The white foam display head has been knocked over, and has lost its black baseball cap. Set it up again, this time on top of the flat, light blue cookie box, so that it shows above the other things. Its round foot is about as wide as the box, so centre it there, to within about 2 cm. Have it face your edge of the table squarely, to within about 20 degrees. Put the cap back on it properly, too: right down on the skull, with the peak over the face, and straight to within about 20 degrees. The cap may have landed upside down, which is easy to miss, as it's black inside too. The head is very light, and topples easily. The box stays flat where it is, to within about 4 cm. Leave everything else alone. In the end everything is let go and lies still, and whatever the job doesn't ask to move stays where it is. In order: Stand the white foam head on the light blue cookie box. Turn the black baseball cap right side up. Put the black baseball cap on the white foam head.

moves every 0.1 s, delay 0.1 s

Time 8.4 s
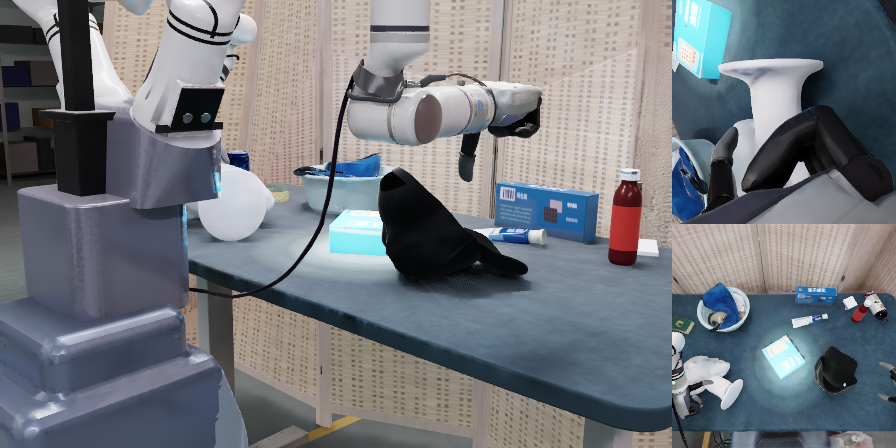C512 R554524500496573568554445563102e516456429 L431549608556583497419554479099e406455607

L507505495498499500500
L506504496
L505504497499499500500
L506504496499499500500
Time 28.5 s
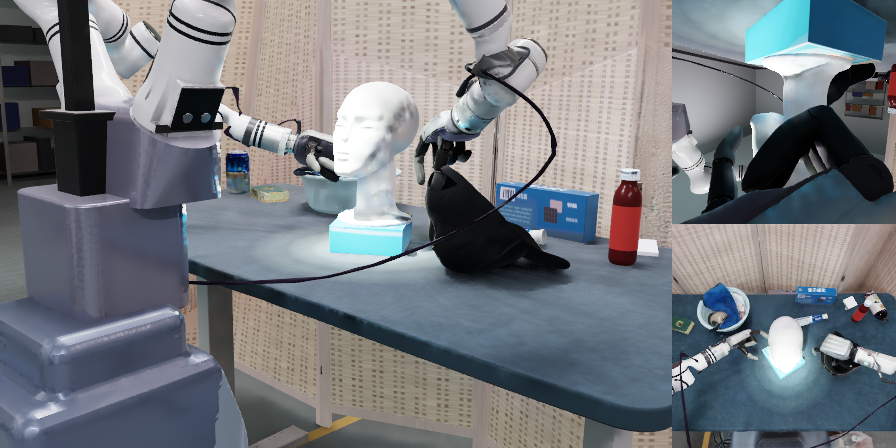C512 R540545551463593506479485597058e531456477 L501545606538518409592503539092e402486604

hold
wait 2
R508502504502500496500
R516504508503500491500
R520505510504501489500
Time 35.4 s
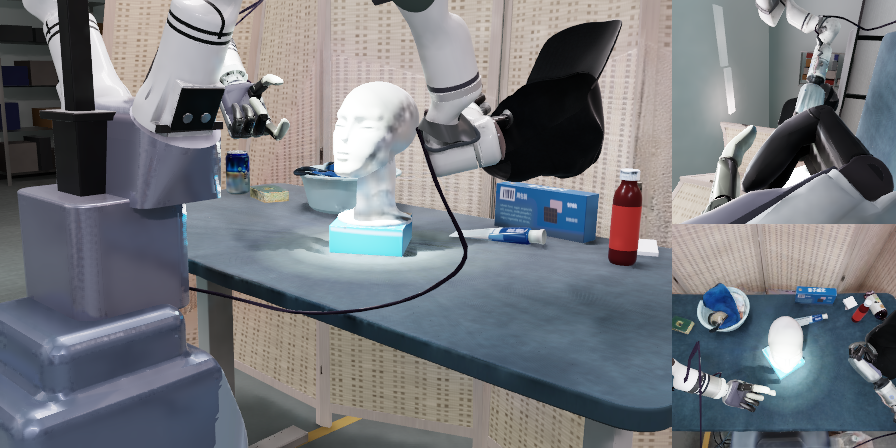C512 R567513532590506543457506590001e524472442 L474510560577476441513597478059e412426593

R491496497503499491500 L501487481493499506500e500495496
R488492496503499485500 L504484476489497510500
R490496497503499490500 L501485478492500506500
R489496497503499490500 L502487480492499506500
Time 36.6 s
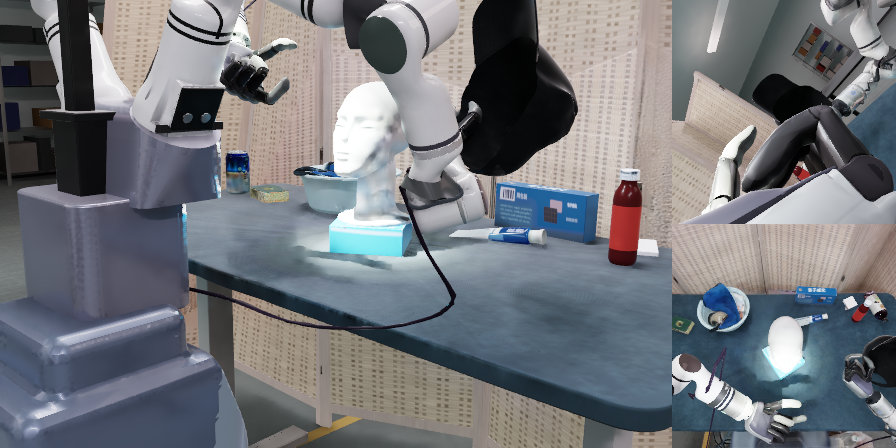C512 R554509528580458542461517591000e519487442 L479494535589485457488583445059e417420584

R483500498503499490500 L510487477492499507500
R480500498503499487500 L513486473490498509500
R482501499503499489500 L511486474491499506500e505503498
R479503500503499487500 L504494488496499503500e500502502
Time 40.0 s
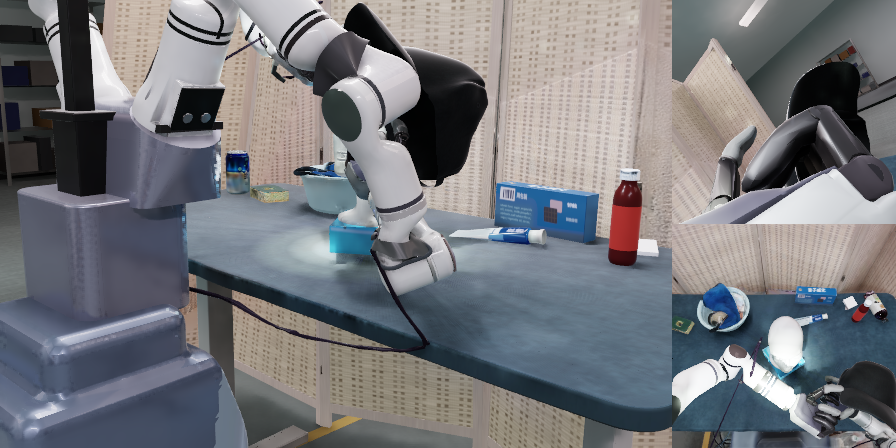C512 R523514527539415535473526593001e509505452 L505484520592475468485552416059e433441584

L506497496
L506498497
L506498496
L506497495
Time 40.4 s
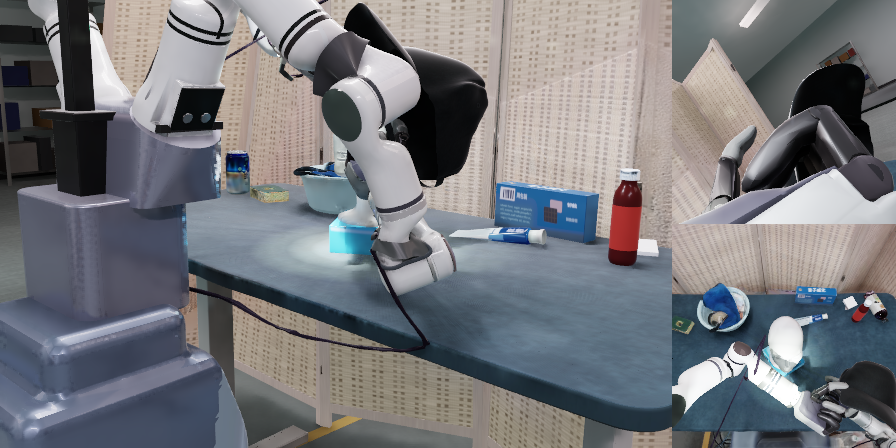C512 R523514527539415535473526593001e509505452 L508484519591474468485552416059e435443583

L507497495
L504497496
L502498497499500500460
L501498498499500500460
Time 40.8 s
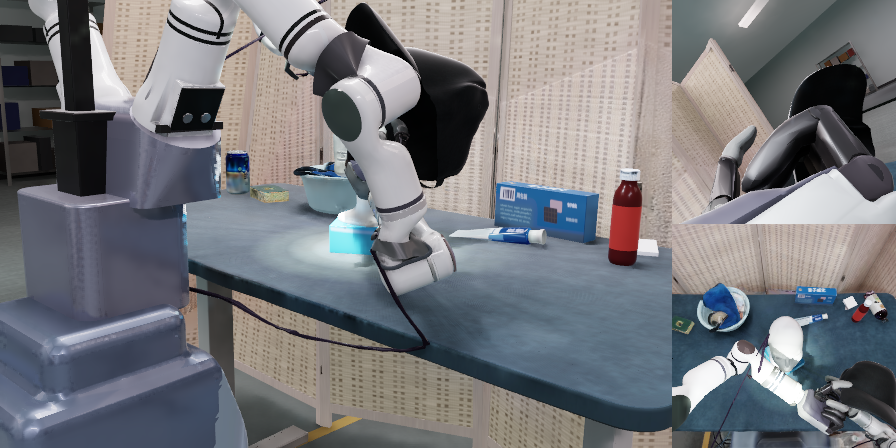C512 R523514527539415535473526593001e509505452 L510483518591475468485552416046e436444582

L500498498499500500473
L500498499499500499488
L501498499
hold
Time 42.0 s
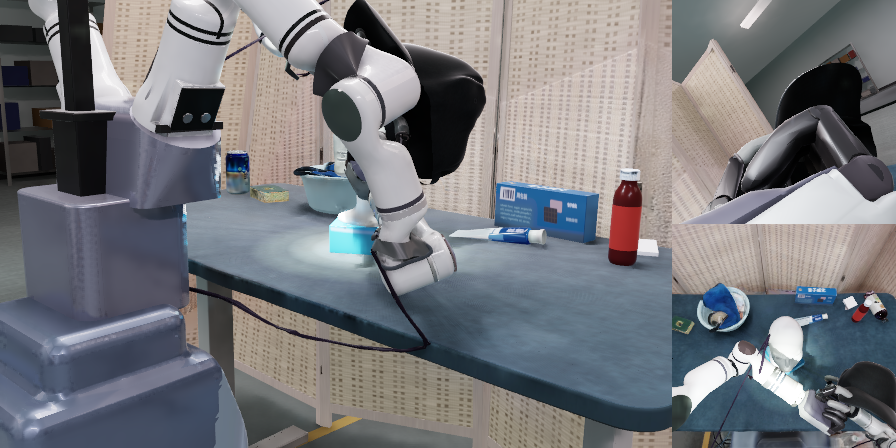C512 R523514527538414535474526593021e509505452 L510483518591474468485551415000e436444582

R499500501501499500536
R500500500500500500525
R500499500500500500510
hold
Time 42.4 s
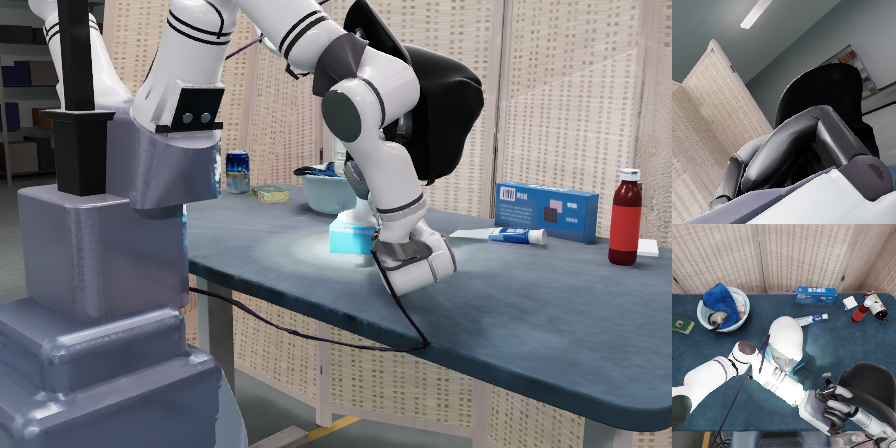C512 R522514528538414534473525593062e509506452 L510483518591474468485551415000e436444582

hold
hold
R491506489
R483511478
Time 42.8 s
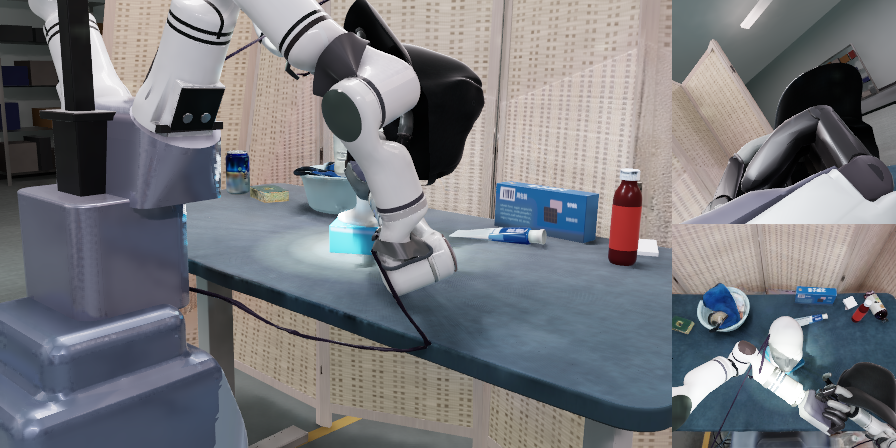C512 R522514527538414535473526593062e508506452 L510483518591474468485551415000e436444582

R482513479
R483512479 L497488508505497497500
R480513476 L495476515509494494500
R482512479 L497473515509494493500
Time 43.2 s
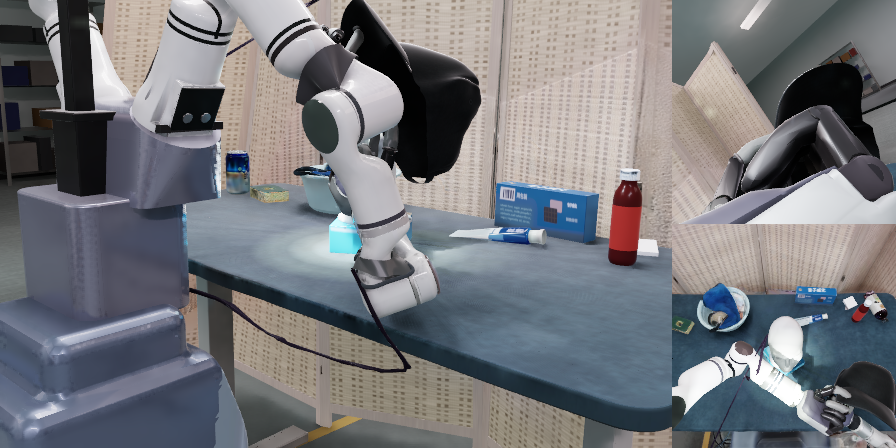C512 R516519518538414535473526593062e503510450 L509480519591473469488555417000e433440583

R491505490 L497475517510494493500
R497501497 L494474520512493491500
R499500499 L497481514509495493500
L496485514509494494500
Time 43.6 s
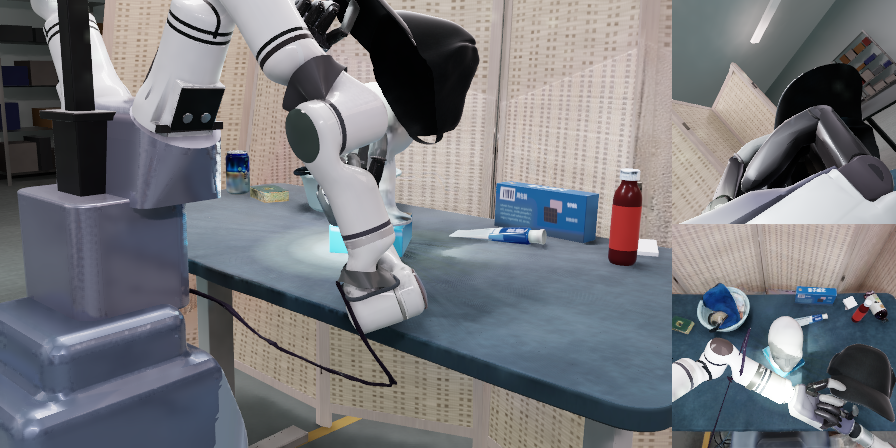C512 R512521514538414535473525593062e499512450 L507471526590468472500565424000e425427583

L494483519512493492500
L494480524514492490500
L494483523514491490500
L493488522514491490500e466483501
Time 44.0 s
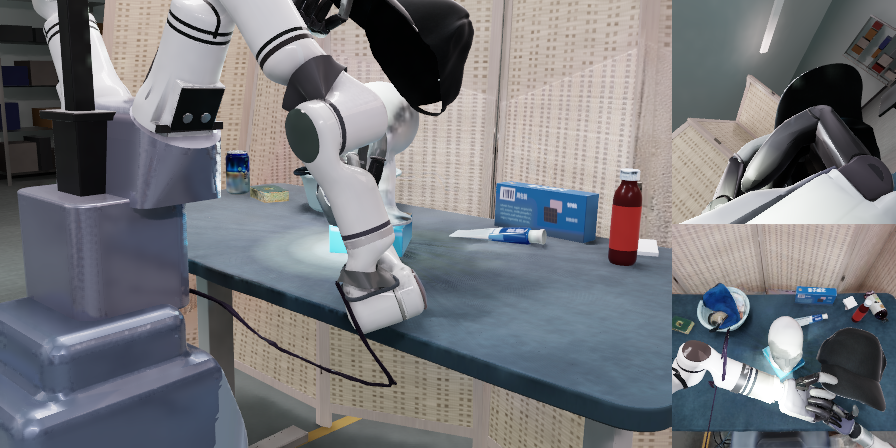C512 R512521514538414535473525593062e499512450 L505464533589462475514576436000e414417582

L493490523514491490500e467487503
L493494524514491490500
L494496524514491490500
L494500525513491490500
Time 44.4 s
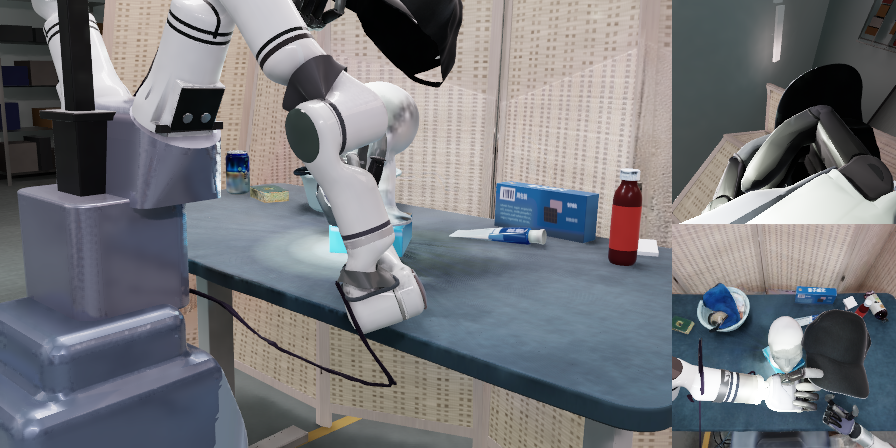C512 R512521514538414535473525593062e499512450 L501461542585453476534584458000e400411582

L494502525513491490500
L494506525512490491500
L494508525512490491500
L494513526512490491500
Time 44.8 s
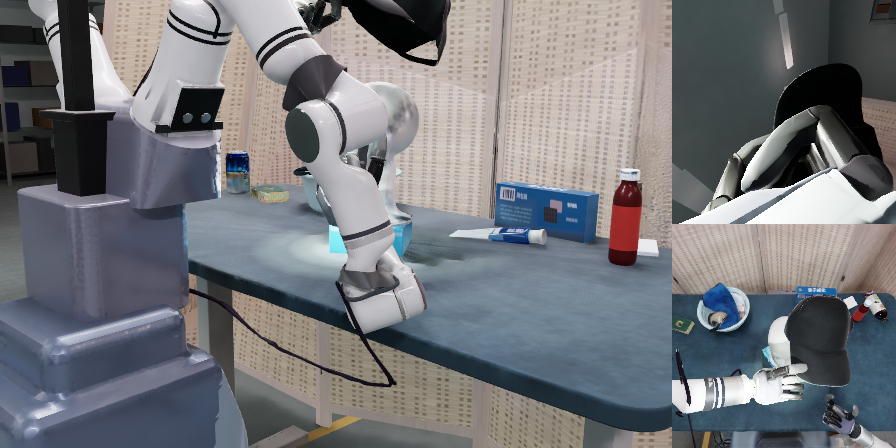C512 R512521514538414535473525593062e499512450 L498463551580445475551584480000e392411584

L494516527511490491500
L494522528509489493500
L494526528508488493500
L495529525506489493500
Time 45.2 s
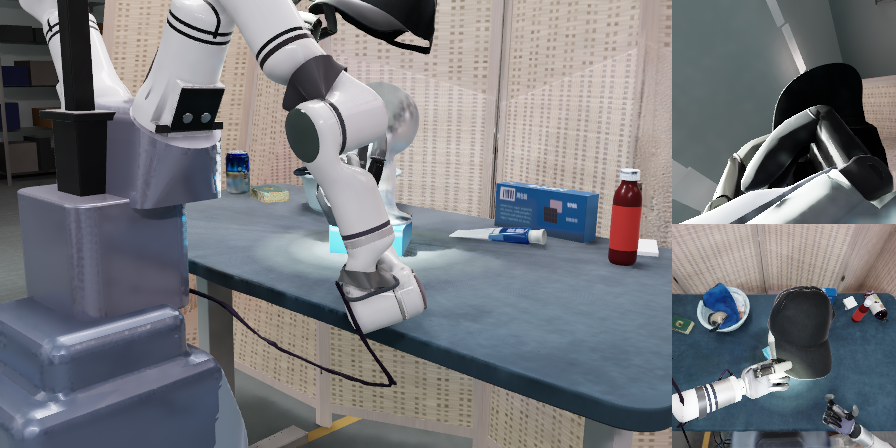C512 R512521514538414535473525593062e499512450 L495469559574440470564577502000e389416591

L497528524505490494500
L498522518503493497500
L498510508501497498500
L498509504501498498500
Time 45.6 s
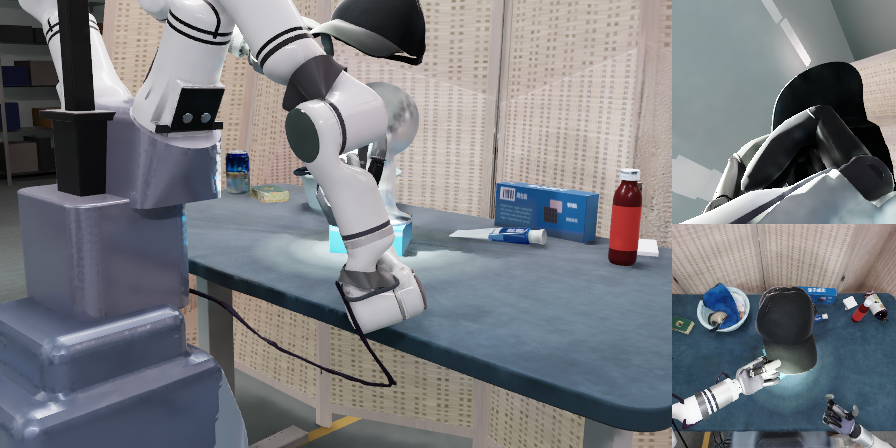C512 R512521514538414535473525593062e499512450 L493479567573437472568572515000e397421595

L499510503502498498500
L499512504501498499500
L499509503e503512508
L499507503501499499500e502511507
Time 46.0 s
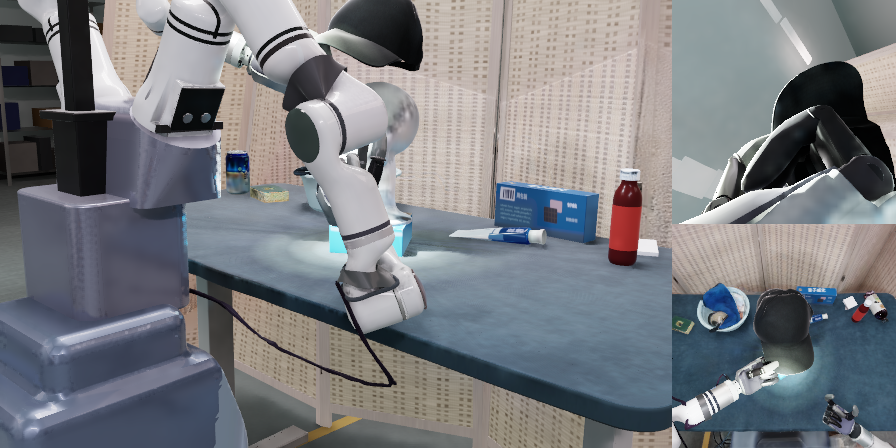C512 R512521514538414535473525593062e499512450 L492483568572436472569570518000e400425597

L500506503
L500506503501499499500
L500507503502499498500
L500505502
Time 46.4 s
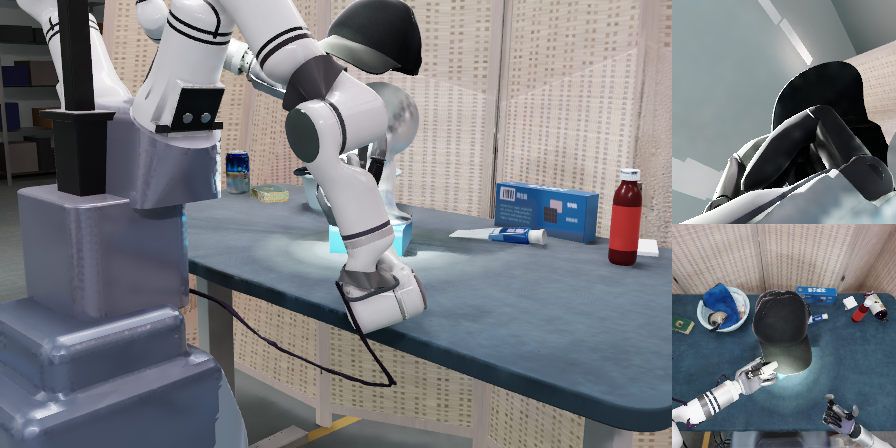C512 R512521514538414535473525593062e499512450 L492486569571436471570569520000e401428599

L500502501
hold
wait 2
R512492504498501499500 L500501501498502500500
R525484507495503499500 L499503501496505499500
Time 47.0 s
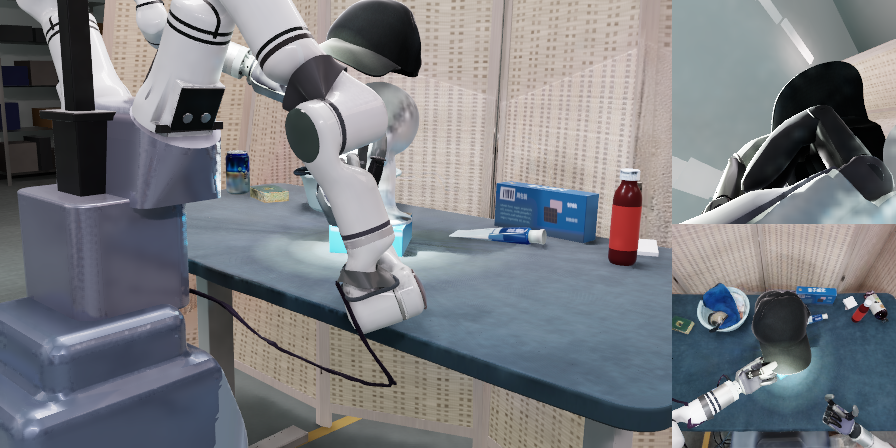C512 R513521514538414535473526593062e500511449 L492487569571435472571568520000e402431600

R531481506493503499500 L498505499496506499500
R530481506493503499500 L499505498497506499500
R531480507494503499500 L499505498497507499500
R530481508494503499500 L499504498497507499500
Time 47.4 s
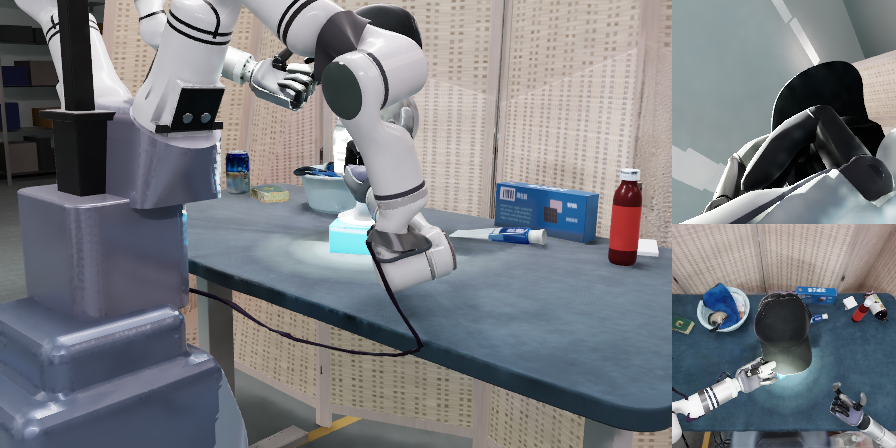C512 R522514517539417540476533591062e509499441 L492488570568433471572568512000e400434603

R530480508494503499500 L498506497497506499500
R530480508494503499500 L499507498497505499500
R530480508494504498500 L499507499497504499500
R529479509494503499500 L499510499499503499500
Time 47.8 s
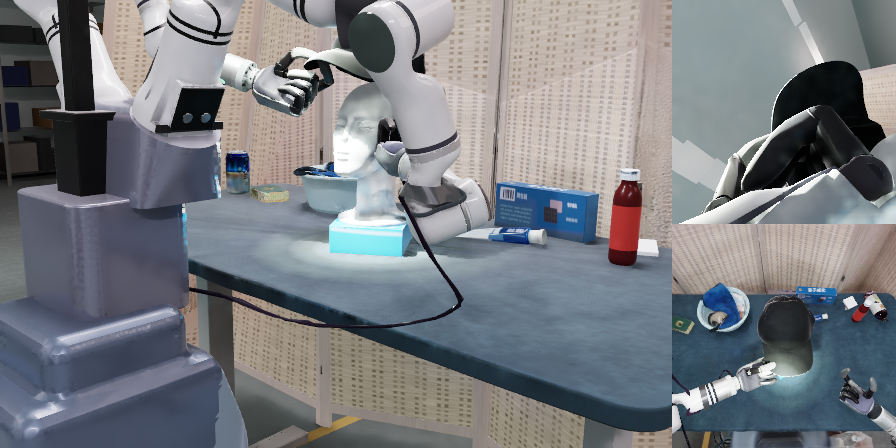C512 R534507520540421546480541589063e516487438 L492491570565430470574567503000e399438605

R530479508494503499500 L499513498
R527480508495503498500 L500513499
R517487505497502499500 L500508499
R514489505498501500500 L500503500
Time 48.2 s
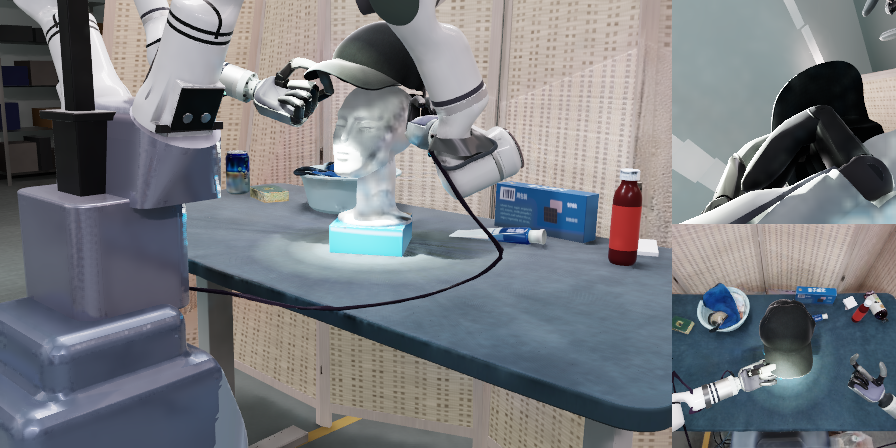C512 R546499523541424551485549586063e521474437 L492495569564429469574567500000e401443606

R514490505497501500500
R514489505498501499500
R511491504498501499500
R509492503
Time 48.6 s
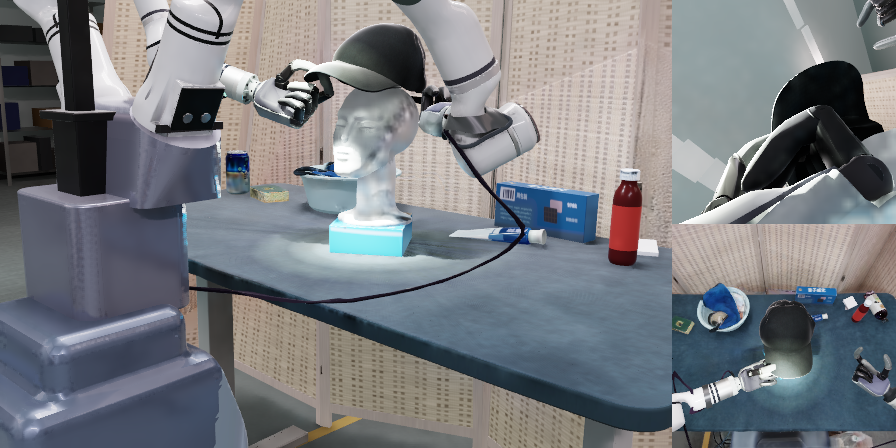C512 R551496525542426553486553584063e522469438 L492496570563429469575567500000e401444606

R508493502499501500500
R507494503
R507494503499501499500
R507494503
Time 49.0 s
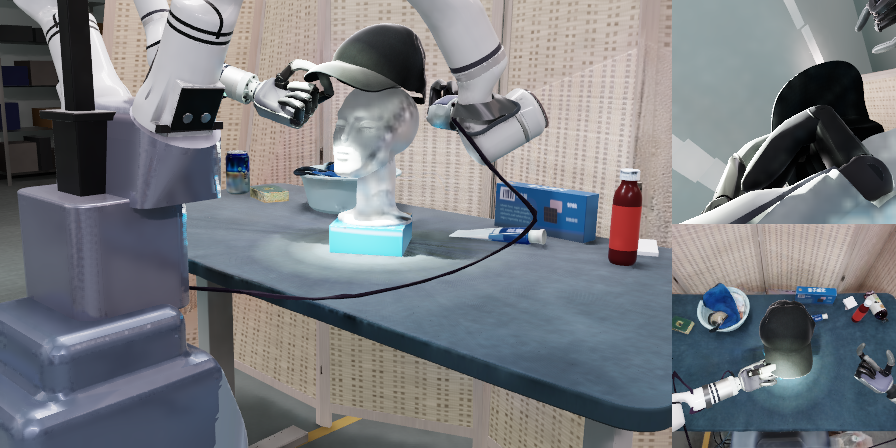C512 R554494525542427554487554583063e523467438 L492496569563429469575567500000e401444606

R506494502
R504496502
R502497501
R501498501
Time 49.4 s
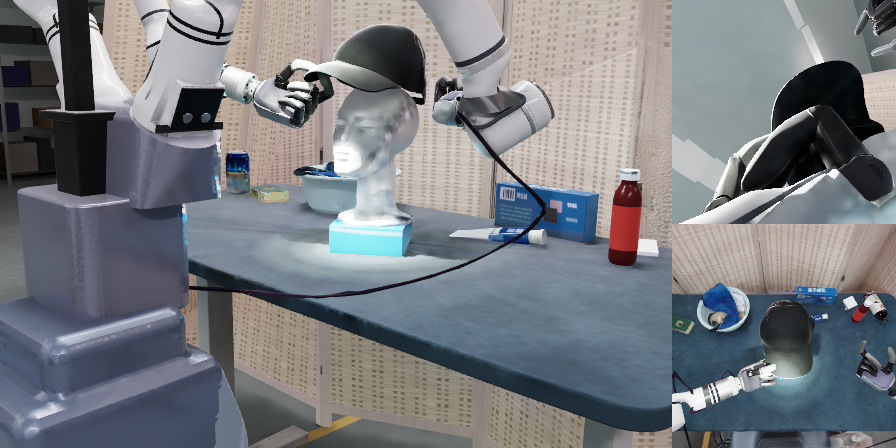C512 R556493526542428555488555583063e523465438 L492496569563429469575567500000e401444606

R501498501
R501498501
R501498501
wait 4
L500511499499501497500
L500522498498501495500
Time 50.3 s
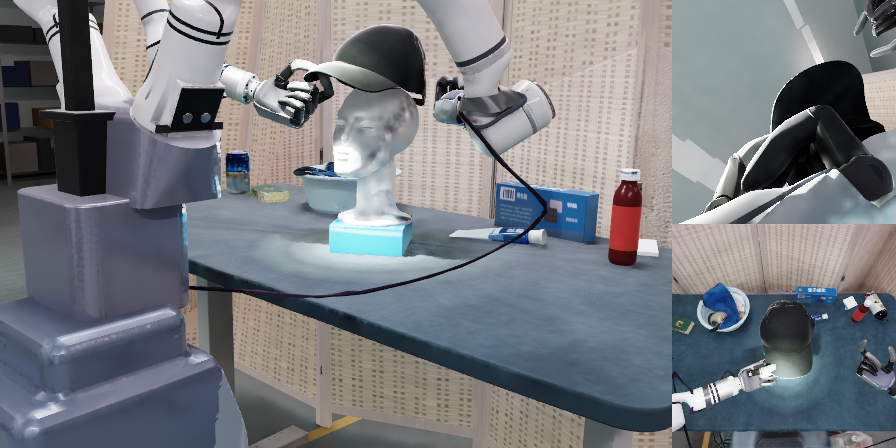C512 R556492526542427554488555583063e523465439 L492496570563429469575566500000e401445607

L498528495498500496500
L498524495498500496500
L497520495498500498500
L496516494
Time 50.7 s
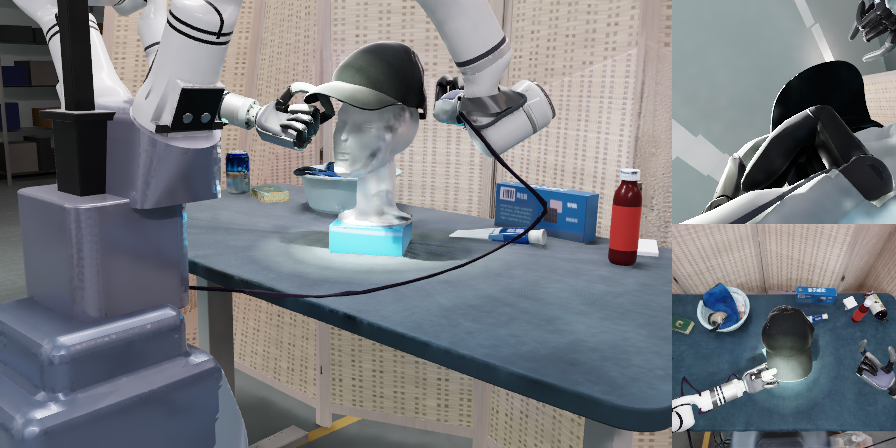C512 R556492526542427554488555583063e523465439 L491505569558425470579561499000e403458608

L497509496e495513501
L497507497e494511501
L497508496
L498507496
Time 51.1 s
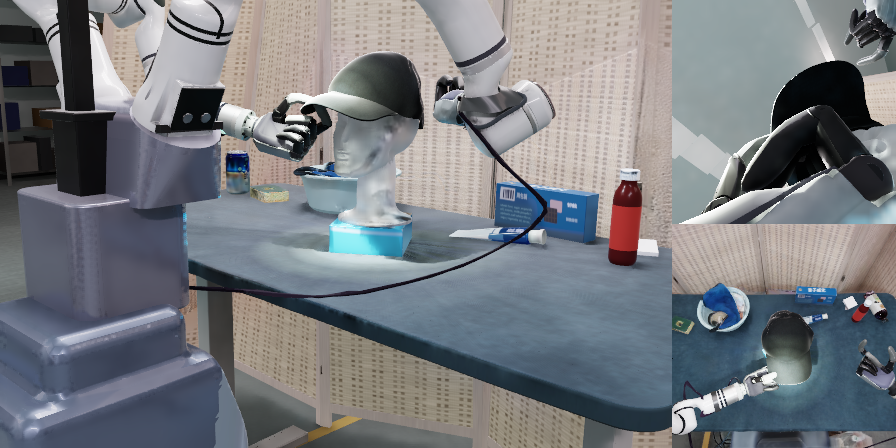C512 R556492526542427554488555583063e523465439 L490510567558424470579561498000e402464609

L498506497
L498506496
L498505496
L498505497
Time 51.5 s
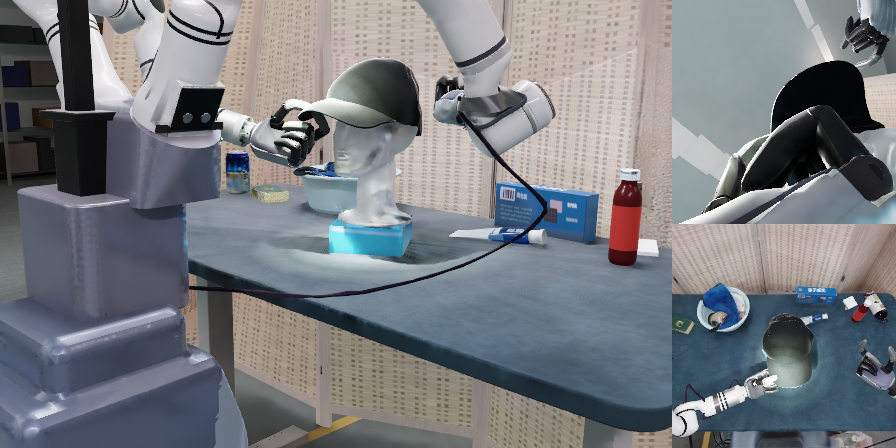C512 R556492526542427554488555583063e523465439 L489513565558424470579561498000e402467609

L497506498
L498506498
L499503498
L499502499
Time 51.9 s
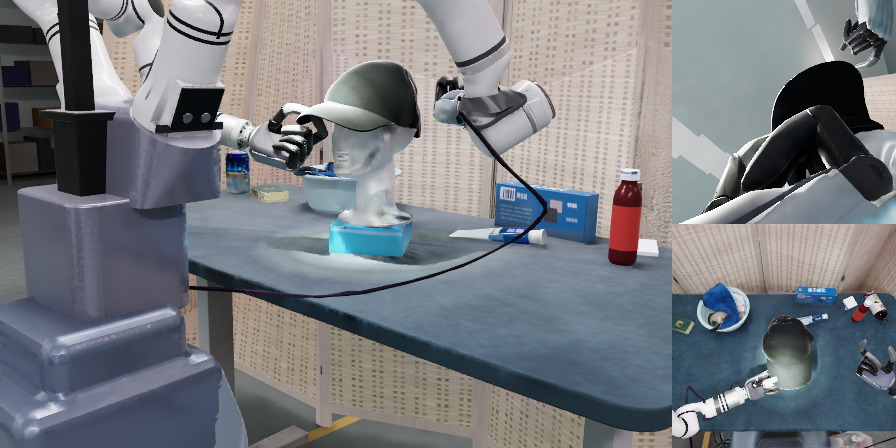C512 R556492526542427554488555583063e523465439 L488514565558424470579561498000e401469609

hold
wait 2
L500501499500500500540
L500501499500500500540
L500500500500500500540
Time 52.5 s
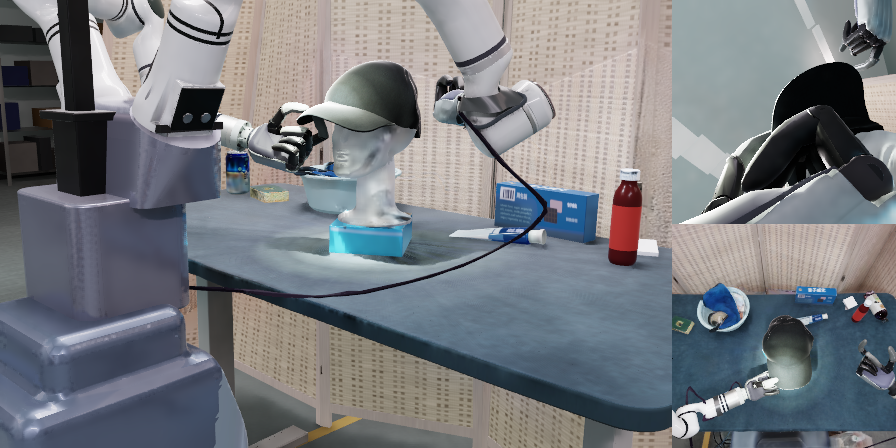C512 R556492526542427554488555583063e523465439 L488514564558424470579561498011e401469609

L500500500500500500526
L500500500500500500516
L500500500500500500507
L500500500500500500505
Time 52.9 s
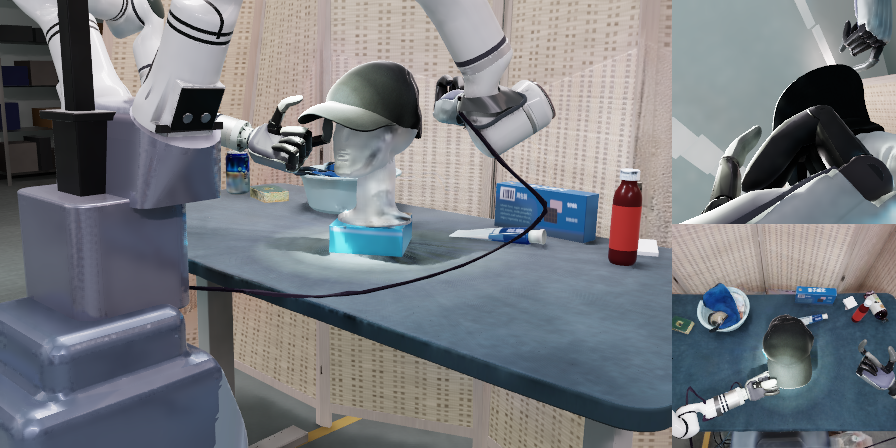C512 R556492526542427554488555583063e523465439 L488515564558424470579561498050e401469609

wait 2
L491506497
L482513493
L479516491
L483512493
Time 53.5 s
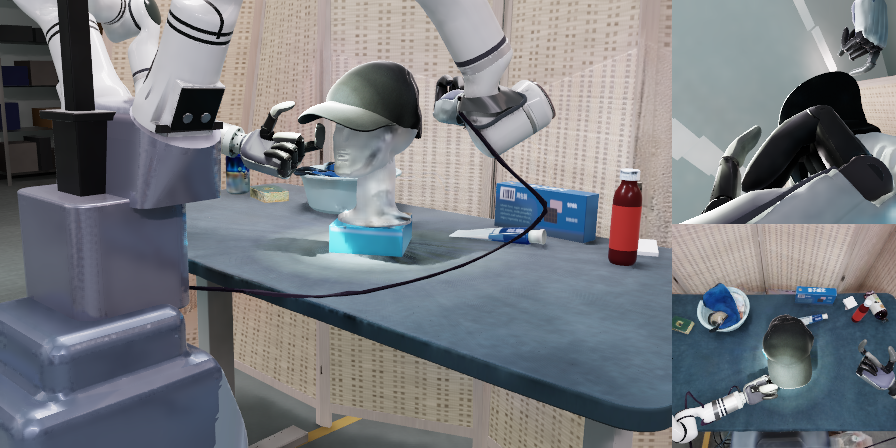C512 R556492526542427554488555583063e523465439 L485517563558424470579561499051e400471609

L486508495
L492505497
L494504497
L493504497
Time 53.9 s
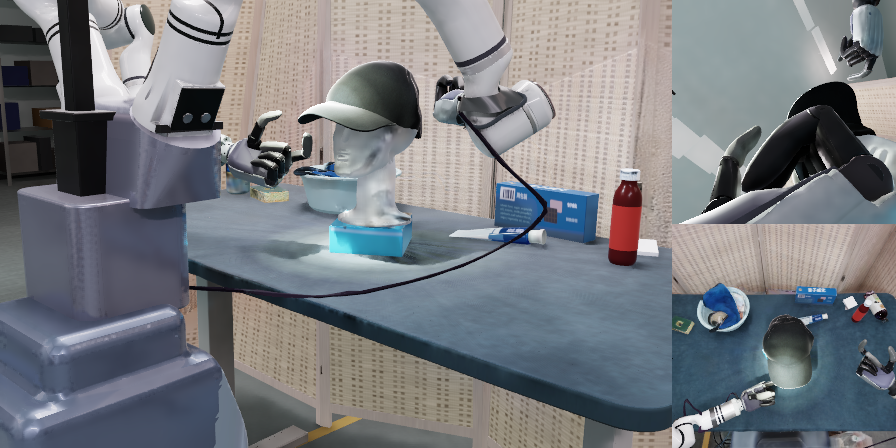C512 R556492526542427554488555583063e523465439 L479521561558424470579561498051e396476609

L493505497
L494504497
L494504498e492507500
L494504498e491507500
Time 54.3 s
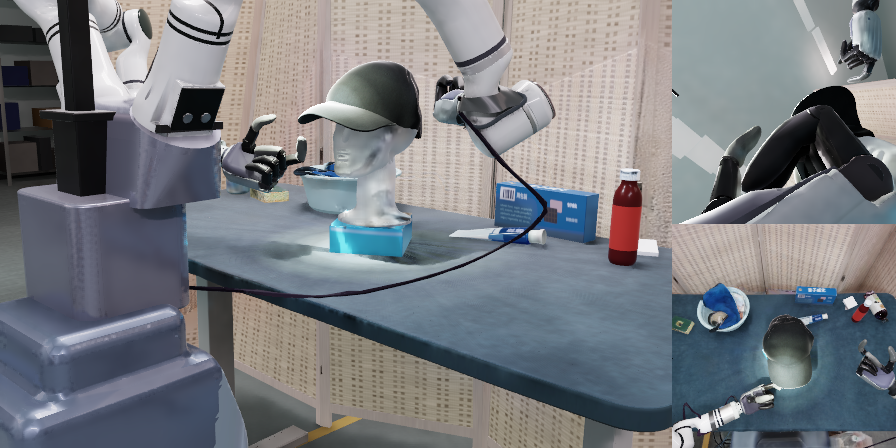C512 R556492526542427554488555583063e523465439 L476523560558424470579561498051e395478609

L495504498
L497502498
hold
hold
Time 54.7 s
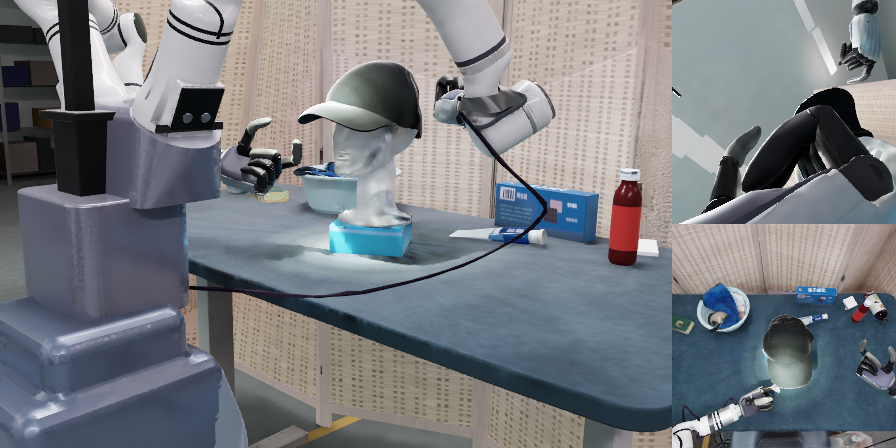C512 R556492526542427554488555583063e523465439 L475524559558424470579561498051e393479608

hold
hold
hold
hold
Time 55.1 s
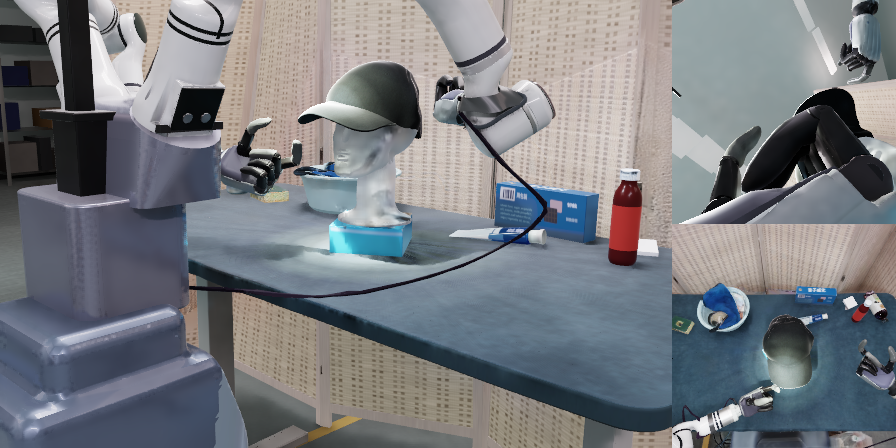C512 R556492526542427554488555583063e523465439 L475524559558424470579561498051e393479608

hold
hold
hold
hold
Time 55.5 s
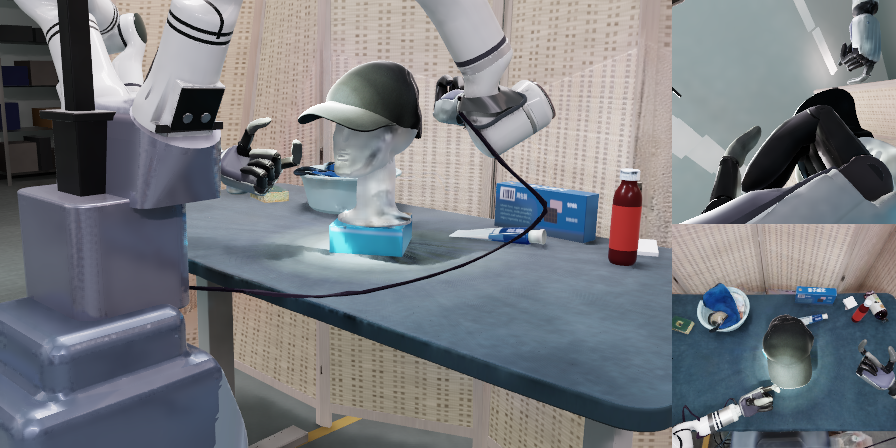C512 R556492526542427554488555583063e523465439 L475524559558424470579561498051e393479608

hold
hold
hold
hold
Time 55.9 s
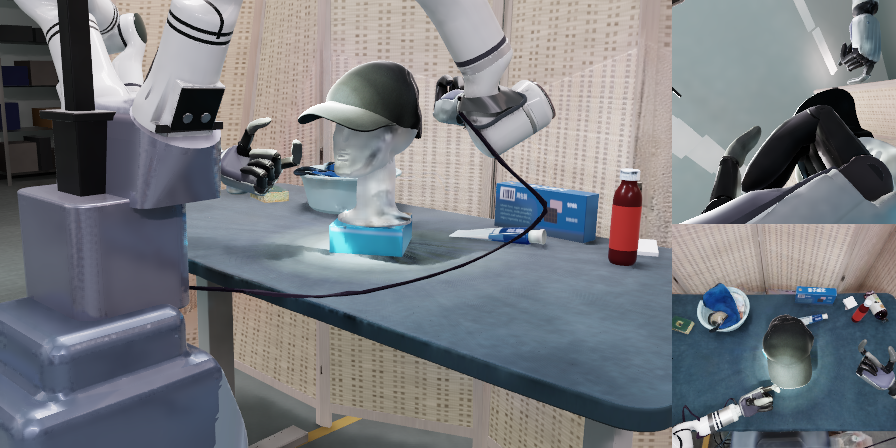C512 R556492526542427554488555583063e523465439 L475524559558424470579561498051e393479608

done
